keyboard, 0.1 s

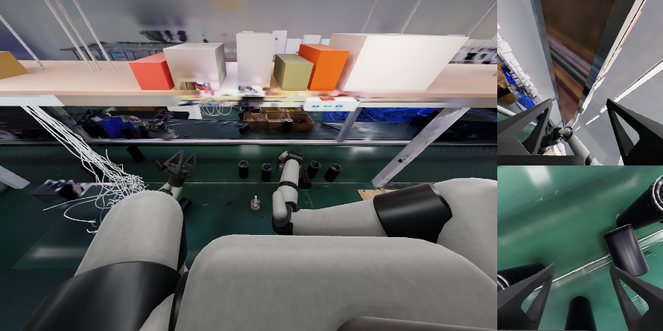R 234 585 536, 23 86 46, 90 -1 -43, 89. L -240 365 427, 40 -69 61, -14 -70 -70, 89. Base. Camera 673, 1 71 71, 100 -1 0

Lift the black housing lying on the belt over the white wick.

R> d5 r6 i1 q1
